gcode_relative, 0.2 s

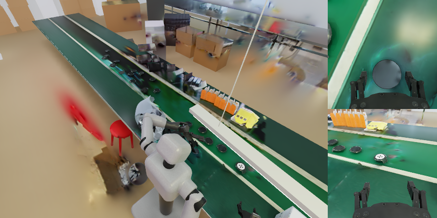R 267 -440 238, 90 35 -24, 37 -93 3, 72. L 438 99 36, 22 -51 -83, -91 -41 1, 72. Camera -299 -321 1348, 45 55 -70, 77 -64 0

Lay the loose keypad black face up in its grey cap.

T2 G91 G1 X0.0 Y0.0 Z-1.5 A0.0 B0.0 C0.0 S72.2
